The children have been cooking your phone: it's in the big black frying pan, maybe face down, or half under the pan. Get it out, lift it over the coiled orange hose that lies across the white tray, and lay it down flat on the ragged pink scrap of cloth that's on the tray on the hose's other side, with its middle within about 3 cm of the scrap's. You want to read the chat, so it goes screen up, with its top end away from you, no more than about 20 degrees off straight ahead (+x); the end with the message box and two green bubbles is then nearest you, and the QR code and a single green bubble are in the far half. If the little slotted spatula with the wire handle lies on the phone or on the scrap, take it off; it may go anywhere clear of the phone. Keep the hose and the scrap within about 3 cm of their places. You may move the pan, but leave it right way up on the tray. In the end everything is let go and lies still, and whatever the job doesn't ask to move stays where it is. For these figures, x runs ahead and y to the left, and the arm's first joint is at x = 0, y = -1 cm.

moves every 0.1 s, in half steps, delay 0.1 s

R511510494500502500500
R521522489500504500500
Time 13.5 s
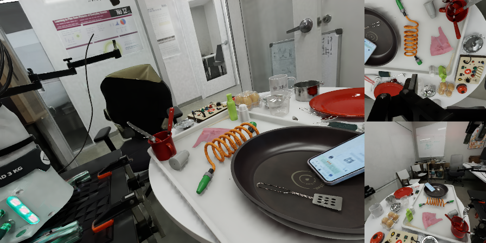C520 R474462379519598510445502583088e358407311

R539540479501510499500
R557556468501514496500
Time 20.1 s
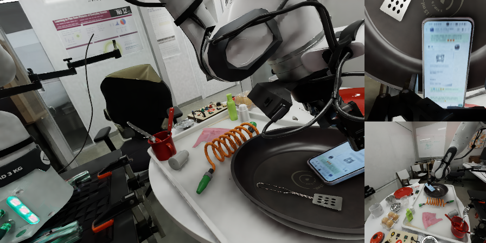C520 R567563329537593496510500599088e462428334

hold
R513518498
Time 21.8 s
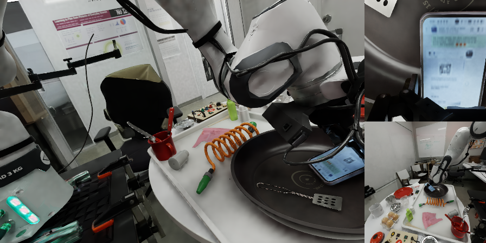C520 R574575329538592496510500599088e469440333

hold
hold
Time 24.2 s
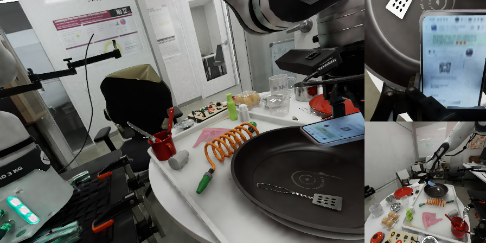C520 R572558330503600500509500600079e466434331

R496490502500500508490
R496496502500500506490
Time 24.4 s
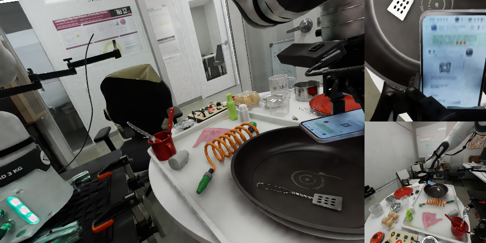C520 R572558330502600500509500600079e466434331

R497494500
R497492500
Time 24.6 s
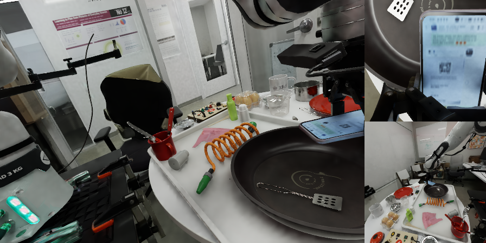C520 R571558330501600500509500600079e466435331

R497490500
R499490499
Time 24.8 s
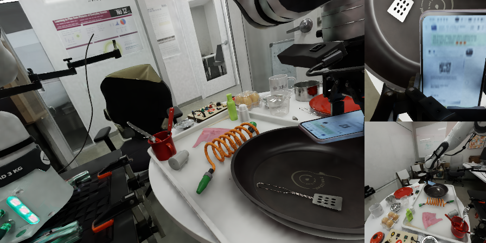C520 R571558330500600500509500600079e466435331

R499494499
R497496500
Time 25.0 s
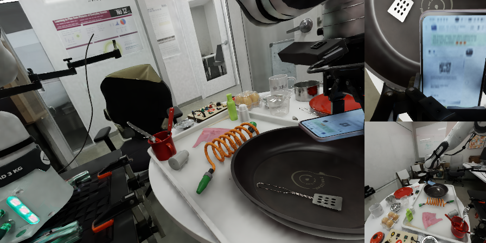C520 R571557330500600500509500600079e466435331

hold
hold
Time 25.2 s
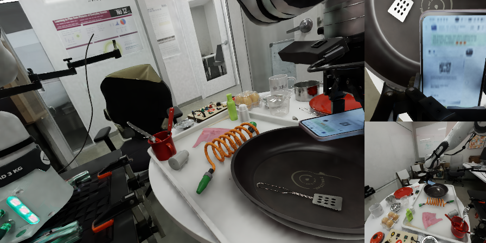C520 R571557330500600500509500600079e466435331

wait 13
R493496505500508500490
R490494510500512500490
R481490523500528500490
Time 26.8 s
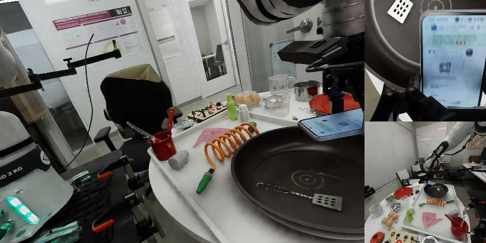C520 R571557331500600501511499599079e466434331

R473486535499540499490
R466482545497548500490
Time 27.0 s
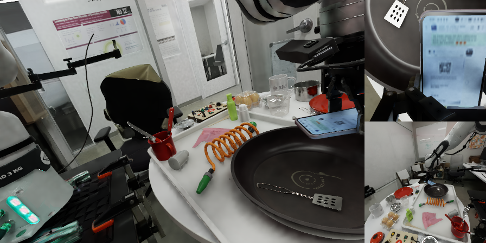C520 R569556333499600501519499598079e465433332

R465480549497554497490
R462482550497556497490
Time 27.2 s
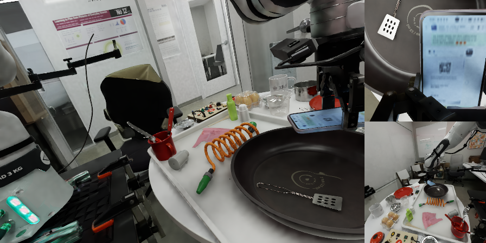C520 R566555337498600501531500595079e464430335

R462486547497558497490
R461492545497558497490
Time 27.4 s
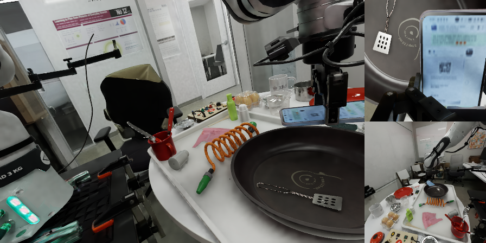C520 R563553341498600501545500589079e462428337

R461498545497558494490
R461500545497558494490
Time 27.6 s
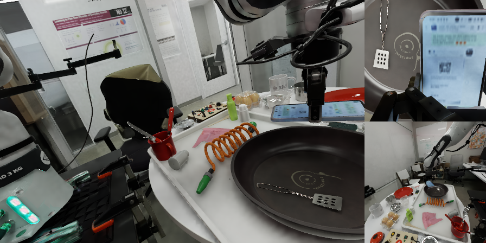C520 R560553345498600501557501582079e460426340

R461502545497558494490
R461500545498558496490
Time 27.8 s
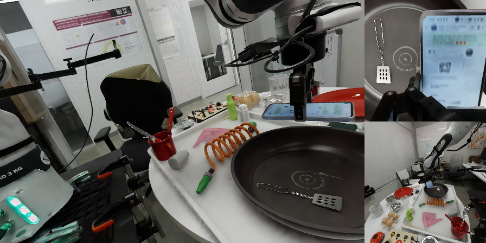C520 R556553349498600501569501573079e458424342

R462498547498558496490
R462498547498558496490
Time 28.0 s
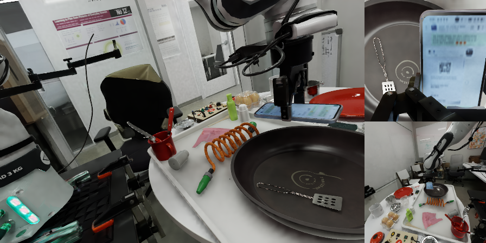C520 R553553352497600501578502562079e456423344

R464498548497558494490
R464498548497558494490
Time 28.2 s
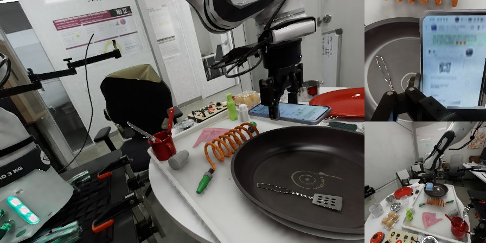C520 R550554356497600501587502550079e454421347

R464498551497558494490
R465498549498558496490
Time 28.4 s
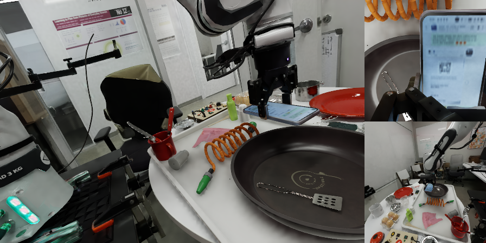C520 R546554360497600500593502537079e452420349

R465498549498558496490
R466498548497558494490
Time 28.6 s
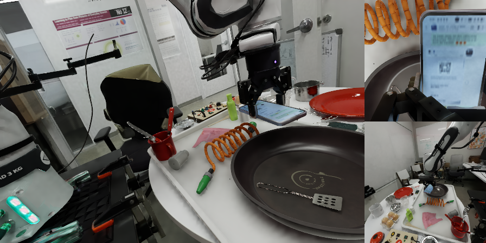C520 R543554364497600500597503522079e450419351

R468498549497558494490
R467498551498558493490
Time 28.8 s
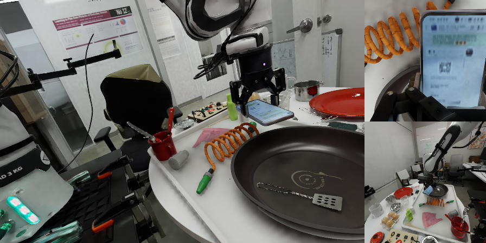C520 R539554367497600500600503508079e448418354

R468496552500558494490
R469496551500558494490
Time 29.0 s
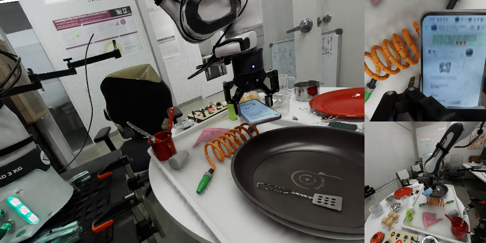C520 R536554371497600500600503493079e446417356

R469496551500558494490
R469496551497558494490
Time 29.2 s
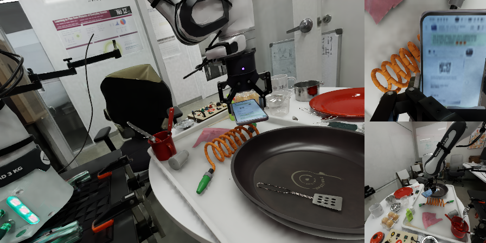C520 R533554375497600500598503478079e444416358

R469496551497558494490
R471496552498558493490
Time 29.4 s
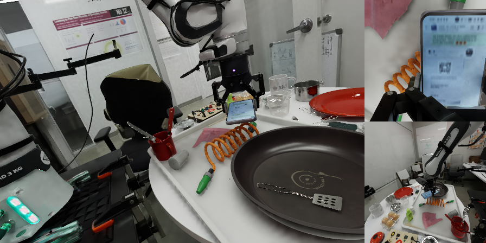C520 R529555379497600500593503464079e442415360

R472494553498556493490
R472494553498556493490
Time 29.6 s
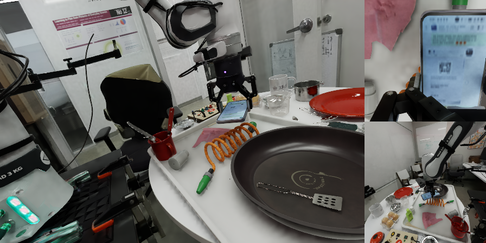C520 R525555384497600500585503448079e439415362

R472494553500556494490
R472494553501558493490
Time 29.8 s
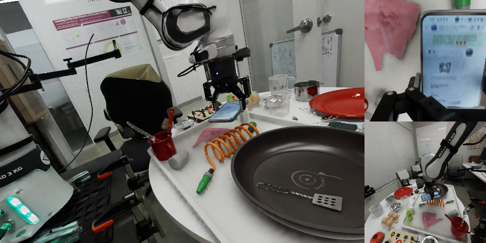C520 R522555387496600500577502436079e437414364

R472494553501558493490
R474500552498558493490
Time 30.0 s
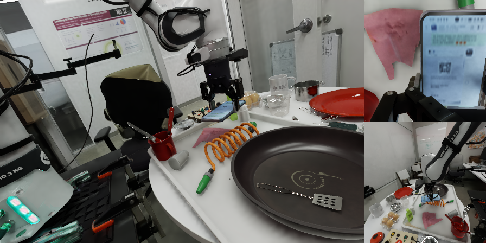C520 R519555390497600500569502428079e436414365

R477504552498556493490e462508550
R477522558498548493490e466520564
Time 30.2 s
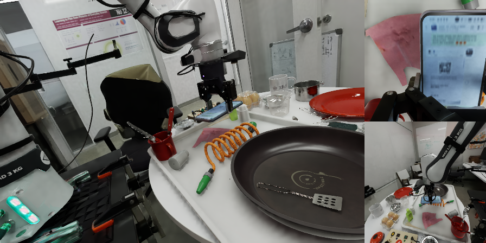C520 R516555394496600500557502418079e433414367

R478540562498538493490
R489542550497526492490
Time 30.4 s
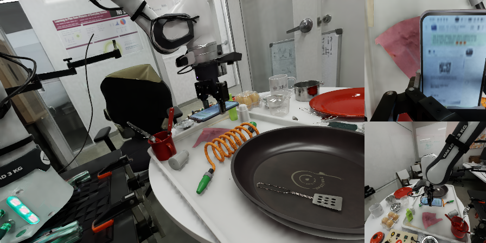C520 R511556398496600502548504412079e430414371

R496558545495514490490
R502564540495508490490
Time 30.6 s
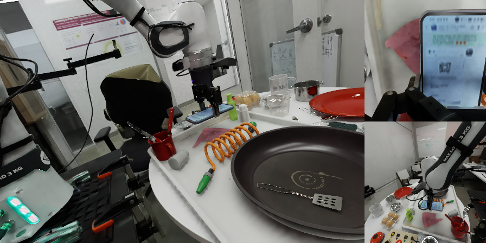C520 R508560402496600502544503410079e429416375

R504564539495504490490e486560577
R509556538497502492490e483558574
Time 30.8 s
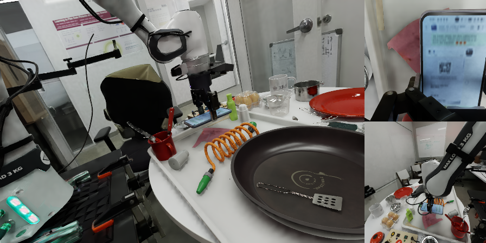C520 R506564403496600501541503409079e428419379

R515550533497498492490
R525544529495494490490
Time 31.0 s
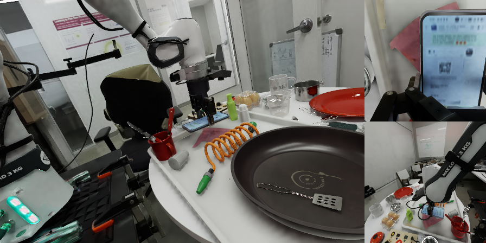C520 R503568405495600501539503408079e426421382

R529540522498494490490e489554556
R533534517498494490490e488552554
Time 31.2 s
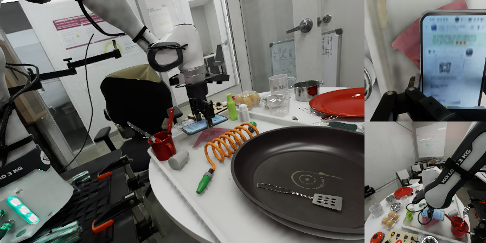C520 R503571406496600501539503408079e425424385

R532530516498494490490
R529528519497492492490
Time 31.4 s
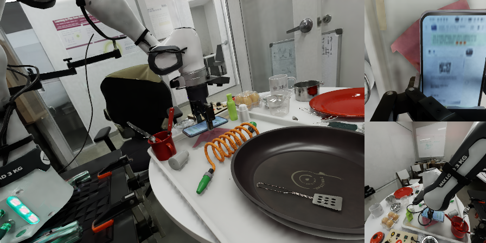C520 R503573406497600501539502408079e425426388

R528524520497492494490
R529522516498492493490e486546542
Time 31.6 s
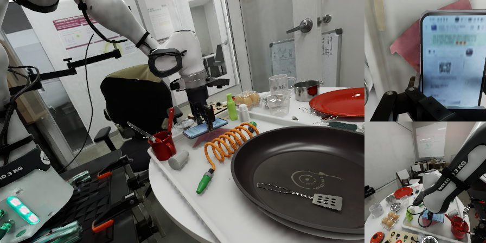C520 R503574407497600501539502408079e424427389

R527522515498494493490e485546543
R526520513497492494490
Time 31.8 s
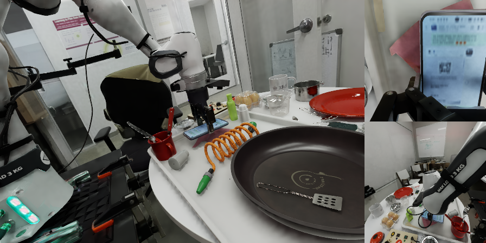C520 R503575406498600501539502408079e423429391

R525518515497492494490
R526514516498492496490
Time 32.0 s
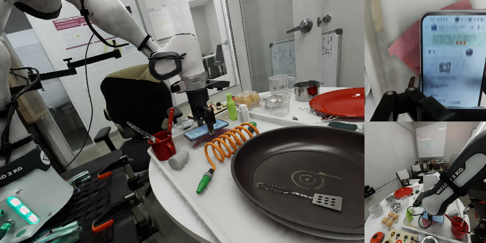C520 R503576407498600501539501408079e422430392

R526510516498492496490
R526506513498492496490
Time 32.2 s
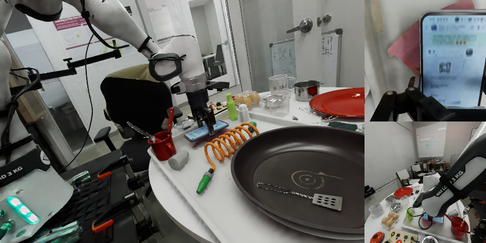C520 R503577407498600500539501408079e422431393

R525506515498492496490
R520506513500494497490
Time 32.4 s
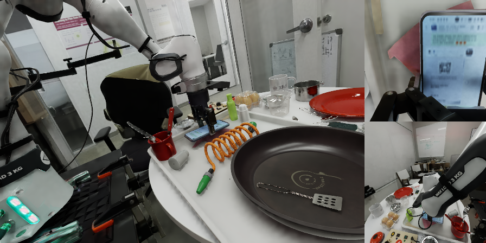C520 R504576407499600500541501409079e422431393

R513506509
R507506504
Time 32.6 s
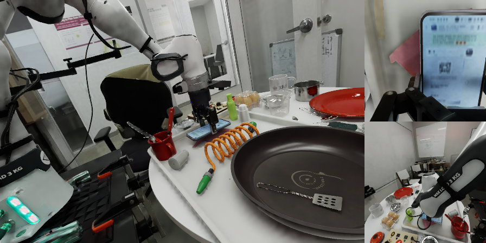C520 R506577408500600500542501409079e422432394

hold
hold
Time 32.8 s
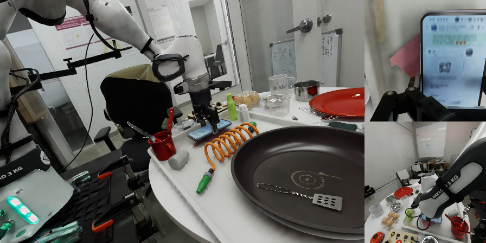C520 R506578409500600500542500409079e422433395

R497498497
R497496500
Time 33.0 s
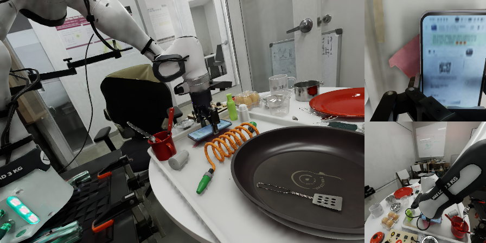C520 R506578408500600500542500409079e422434395

R497496500
R496496499
R497496500
R497496500e493500502
R497496500
R497496500
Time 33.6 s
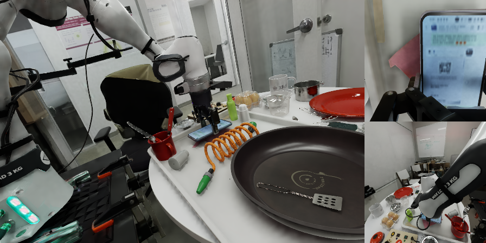C520 R506577409500600501542501409079e422434395

hold
R496500499
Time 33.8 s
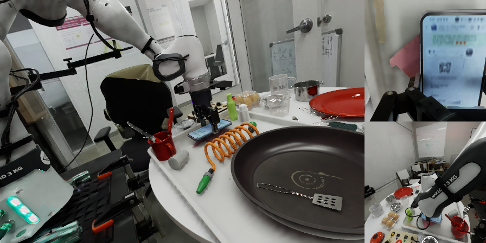C520 R506577409500600501542501409079e422433395

R497502497
R498502496
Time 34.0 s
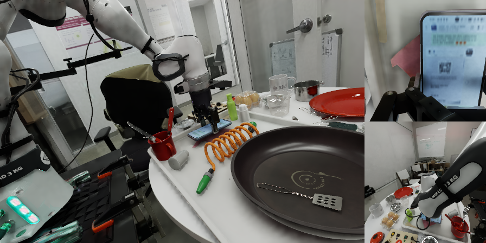C520 R506577409500600501542501409079e422433395

R498502496
R498502496
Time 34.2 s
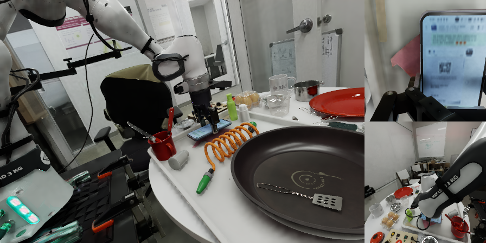C520 R506577409500600501542501409079e422433395

hold
hold
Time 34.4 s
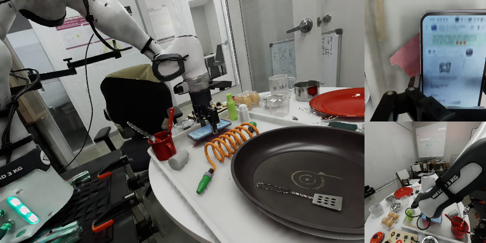C520 R506577408499600500542501409079e422433395

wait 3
R506504503
R507510504
R509512505
R512516508e495530520
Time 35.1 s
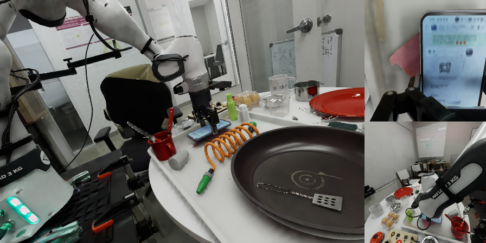C520 R506578408499600500542501409079e421434395

R515520511e494536524
R516520512
